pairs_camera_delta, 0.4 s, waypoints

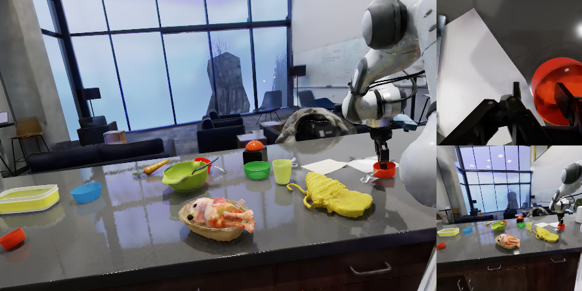R 653 73 979, 27 92 29, -35 38 -86, 40. Camera 425, -11 -96 -25

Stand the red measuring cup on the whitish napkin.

position x=+0 y=+2 z=+3 rotation rx=+0.7 ry=-0.1 rz=-0.1
